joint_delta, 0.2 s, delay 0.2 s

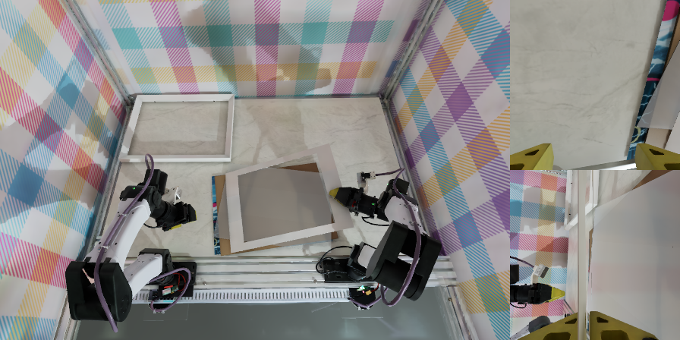R joints -29 68 27 -44 -75 -7, 213 -239 132, 49 83 -26, 6 -33 -94, 1. L joints -3 59 36 -62 19 -15, 151 241 74, 5 -33 -94, 19 -92 34, 47. Camera -160 -3 951, 50 1 -87, -1 -100 -2

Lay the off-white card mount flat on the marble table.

R453589645185422304499 L500500500500500500501
